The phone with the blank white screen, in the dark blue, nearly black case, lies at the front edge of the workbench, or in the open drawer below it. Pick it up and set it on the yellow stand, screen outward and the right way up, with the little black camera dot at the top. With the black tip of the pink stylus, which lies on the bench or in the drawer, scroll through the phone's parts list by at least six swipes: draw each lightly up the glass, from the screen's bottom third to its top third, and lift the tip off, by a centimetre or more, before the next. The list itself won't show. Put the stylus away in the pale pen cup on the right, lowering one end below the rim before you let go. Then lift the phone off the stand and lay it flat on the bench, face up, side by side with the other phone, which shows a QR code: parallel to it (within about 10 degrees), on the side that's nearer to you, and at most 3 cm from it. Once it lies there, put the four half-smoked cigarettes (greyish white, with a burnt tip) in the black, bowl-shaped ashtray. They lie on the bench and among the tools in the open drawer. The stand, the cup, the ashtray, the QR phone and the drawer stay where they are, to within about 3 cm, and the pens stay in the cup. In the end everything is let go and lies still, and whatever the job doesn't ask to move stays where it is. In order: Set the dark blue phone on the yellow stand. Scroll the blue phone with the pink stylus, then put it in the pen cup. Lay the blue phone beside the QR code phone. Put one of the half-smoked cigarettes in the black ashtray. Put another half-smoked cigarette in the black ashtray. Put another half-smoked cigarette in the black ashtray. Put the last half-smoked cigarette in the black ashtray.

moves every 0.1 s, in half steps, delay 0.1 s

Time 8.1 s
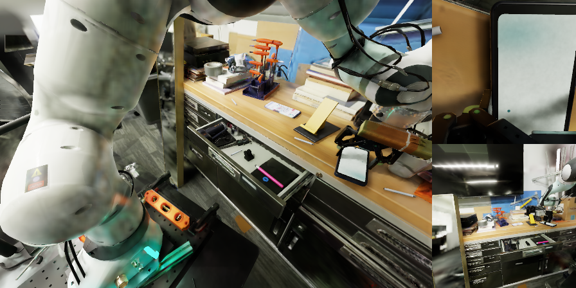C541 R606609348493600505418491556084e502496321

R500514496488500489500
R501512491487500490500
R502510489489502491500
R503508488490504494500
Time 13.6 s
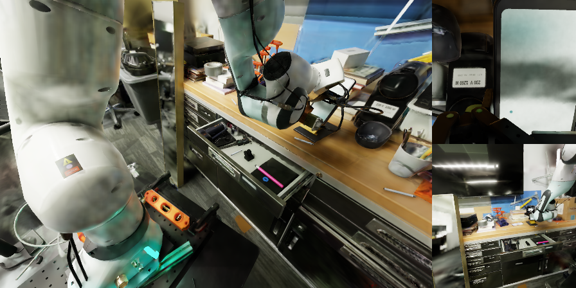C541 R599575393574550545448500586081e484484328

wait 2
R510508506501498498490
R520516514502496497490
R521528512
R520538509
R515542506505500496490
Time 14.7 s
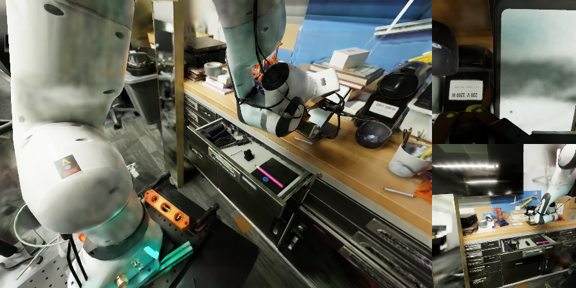C541 R598583393573550546446501584081e487487330

R500520496505500496490
R507518500500502504490
R514520504495502513490
R514520504495502513490
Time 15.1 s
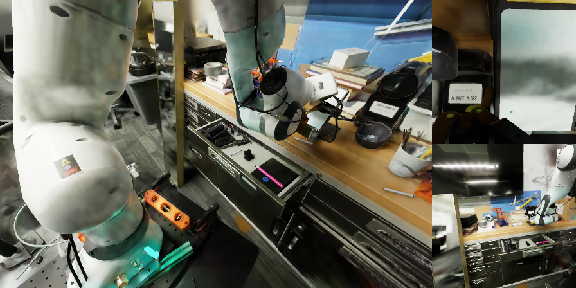C541 R598584393573551546446501584081e488488331

R511518502496500511490
R507514500499500506490
R507514500
R506514501
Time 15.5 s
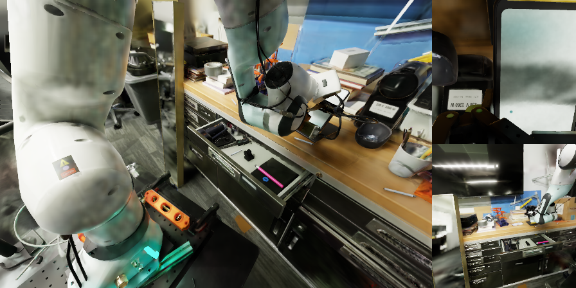C541 R598585393571554545446500584081e488487330

R506514501
R506514501
R504512500
R504512500
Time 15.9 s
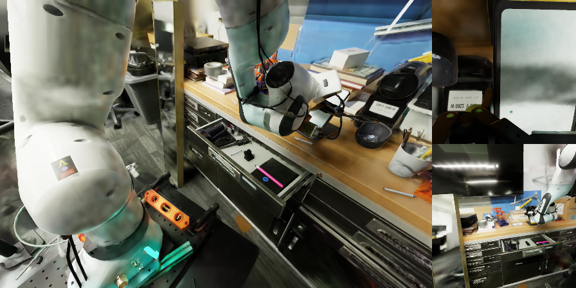C541 R599585393570555545446500584081e488487329

R503512499
R502512501
R502510501
R500510500
R500510500
R500506500500500500514
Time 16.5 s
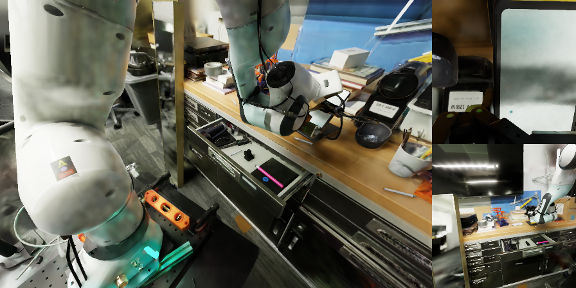C541 R599585393570555545446500584081e488487329

R497502501
hold
hold
R483478490
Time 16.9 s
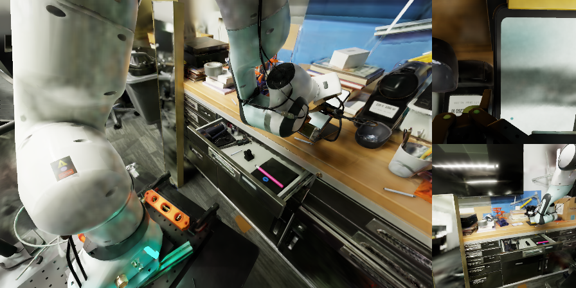C541 R599587393570556544447499585084e489488329

R467458481
R441448466492496498500
R418444453483492497500
R400468445456478500460
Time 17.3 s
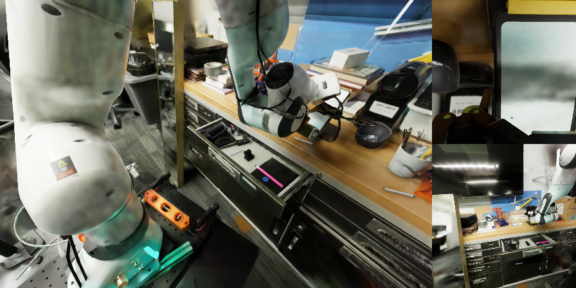C541 R597586392570556544446500584084e487486328

R391498440434466503460
R390520439420454507460
R389530441419446509464
R390536442421438512473
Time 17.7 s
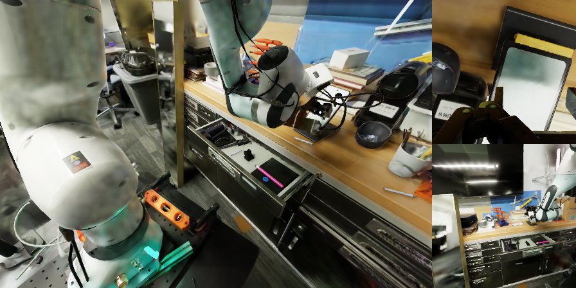C541 R583589385560573533430526567054e476477323

R394540444427434515481
R397540446433426519490
R402540446439422522500
R403538449446414526500
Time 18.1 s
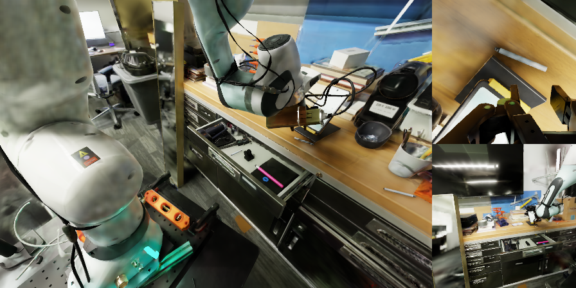C541 R569599378542589520411536528034e471473318

R404536450451412529500
R403536456460408533500
R406538460467408537500
R410546464479408541500
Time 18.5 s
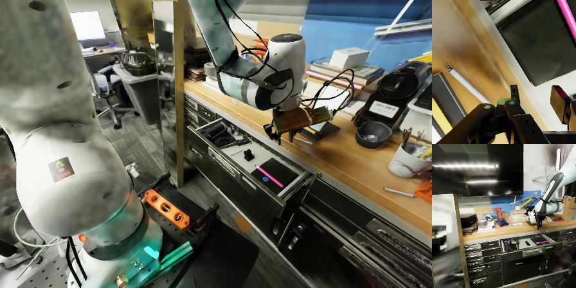C541 R555608370518598509404520480034e470472314

R415554467485408542500
R441568482494430531500
R463580497500452521500
R482562508503474511500
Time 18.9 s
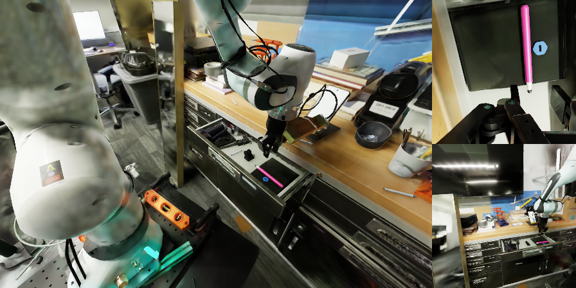C541 R544617364498600504416500446034e473473315

R493540512503486506500
R504514516506492501500
R510498515507494500500
R508492514506496497500
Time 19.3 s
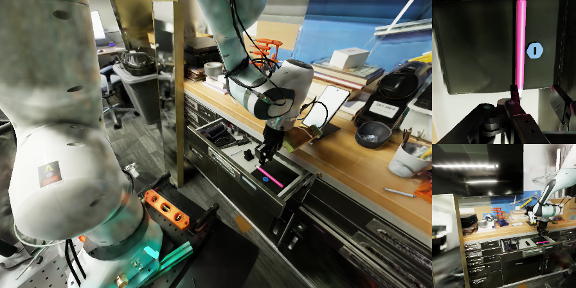C541 R543623364494600503419497442034e477476318

R506492510506496497500
R502494508505496499500
R501494505
R501496503
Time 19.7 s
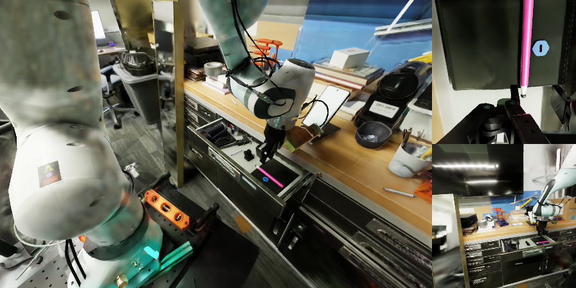C541 R544622365494600505420498441034e477476318

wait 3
R497498498
R497498498
R497498498
R497498498
R497498498
R497498498
R497500498
R497500498
hold
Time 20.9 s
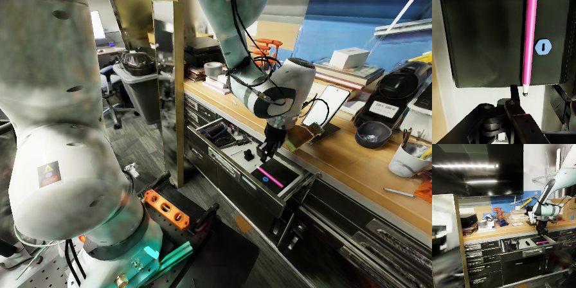C541 R544622366495600506420499440034e477475318

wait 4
R497528501
R495554504
R494580506
R497600510
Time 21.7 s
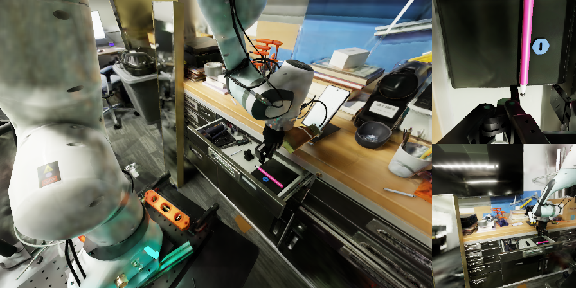C541 R542624366495600506420499440034e478476318

R501592510
R505578507
R511556509
R515540511
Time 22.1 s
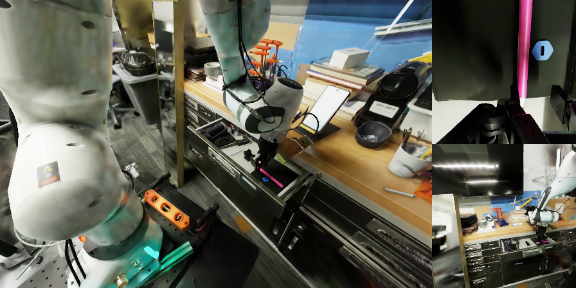C541 R540635366494600505419499441034e483480322

R516530512
R516528512
R515526511
R516528509
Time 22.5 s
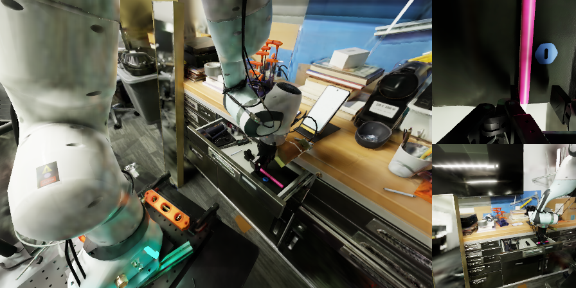C541 R540637366494600505419499441034e485482324

R516528509
R514528508
R513526510
R513524510
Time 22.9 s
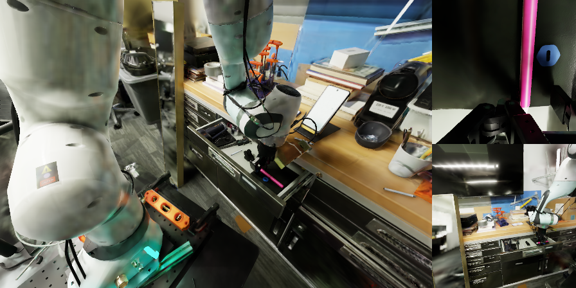C541 R540639366494600505419499441034e486483324

R513520510
R516518509
R516518509501498498465
R514518508501498498465
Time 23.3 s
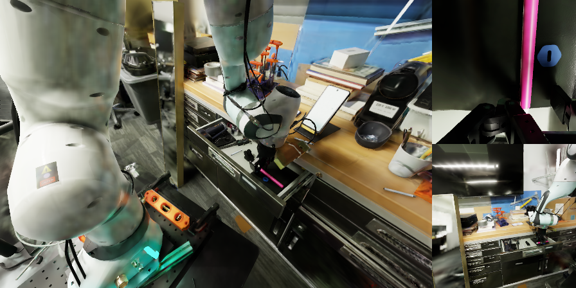C541 R540640366495600505420499441033e486483324

R512516507500498500468
R505518503499500502477
R502518501499500502486
R500518500499500502489
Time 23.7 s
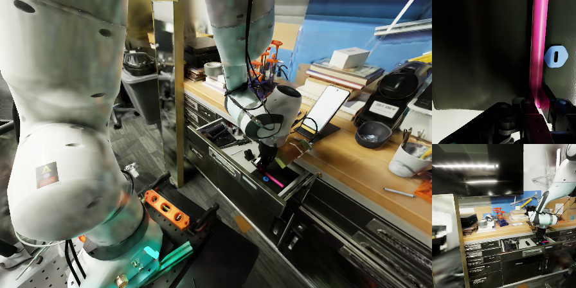C541 R542639367496600506420500440011e487484325

R498518496499500502489
R496518495499500502489
R494518494
R492518493
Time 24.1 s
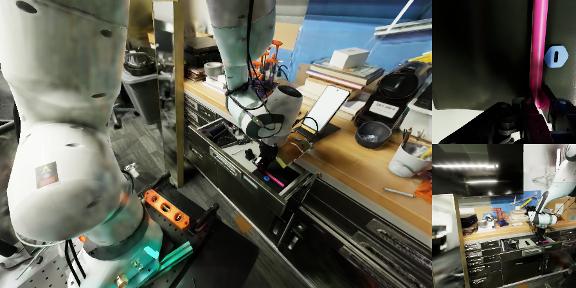C541 R543639368496600507420501440011e487484325

R492518493
R492518493
R492492493
R492468493
R495428493
R495390493496502502490
R503342495494518506490
R510310494490532506490
R522318499486558508490
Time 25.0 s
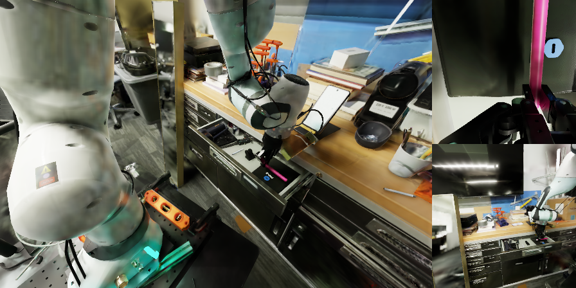C541 R545629369494600507418499443011e482480321

R530340504481578510490
R536382505477592512490
R544414507472598512490
R551436508471600511490
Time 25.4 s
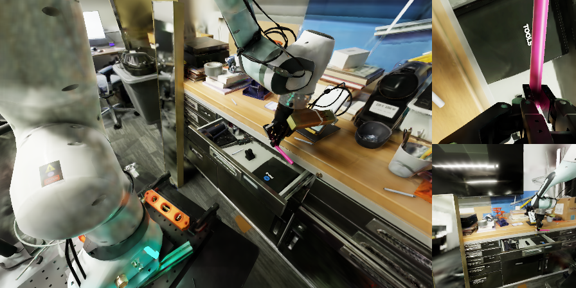C541 R551607371491599504403492476011e475474316

R557446510469602510490
R560450512466602508490
R563452511464602507490
R565446512462602506490
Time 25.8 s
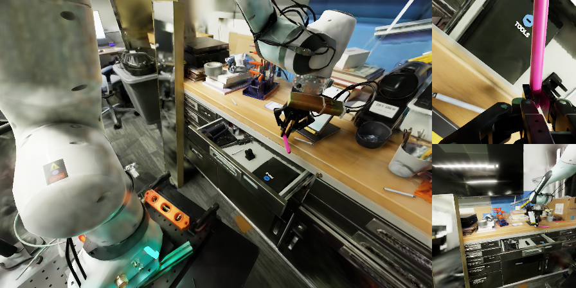C541 R559599374485599499404486526010e478477319

R566442513461602503490
R572436516461598500490
R575432518459596499490
R573460521466568499490
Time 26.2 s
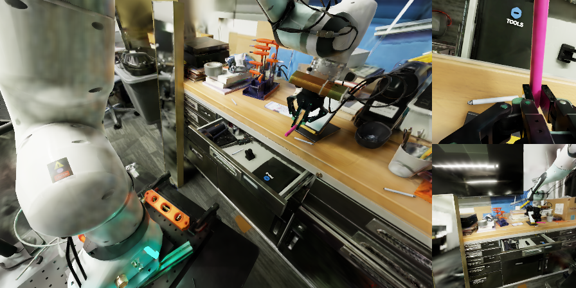C541 R568592377480598494429489569010e484482325

R571488525474544497490
R548502516480524498490
R528502507485514498490
R513490498488510500490
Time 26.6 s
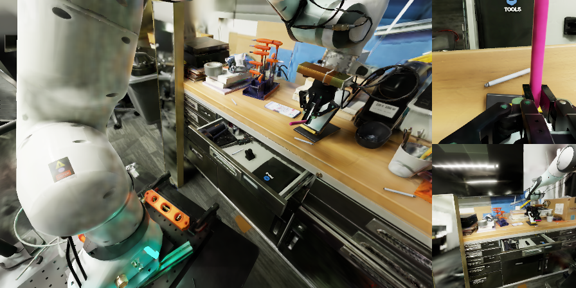C541 R578592382479597490444496583010e491490330

R504478493489510498490
R499472490491510499490
R494470490491510499490
R494476490491506499490
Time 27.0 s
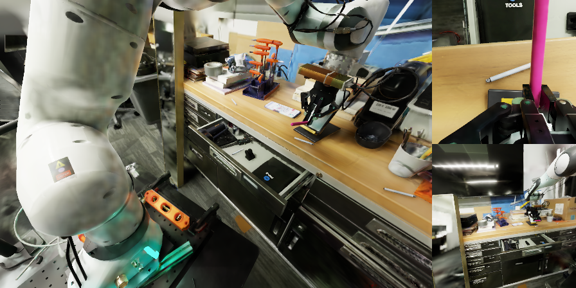C541 R579592382478597489446497584010e492492332

R495484493494504499490
R494492494
R496496495
R497498494
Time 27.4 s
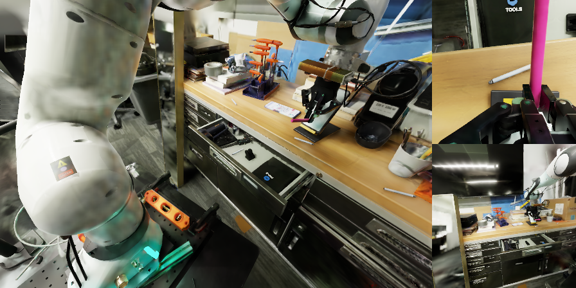C541 R579590381478597487448500585010e492492332

R496500495
R496500495
R495500497
R495500497
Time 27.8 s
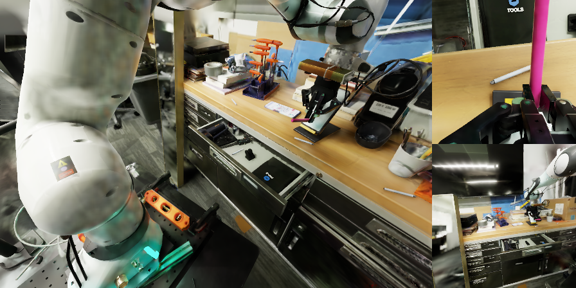C541 R579590381478597487448500585010e492492332

R497502498
hold
hold
hold
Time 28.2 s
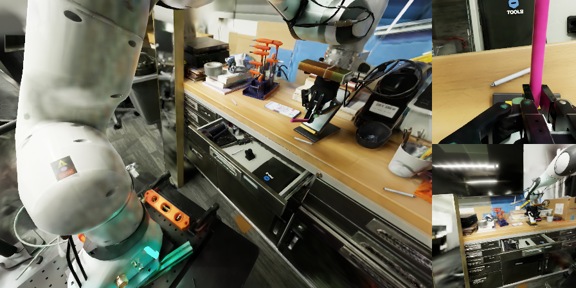C541 R578590380478597487448500585010e491491332

hold
hold
hold
hold
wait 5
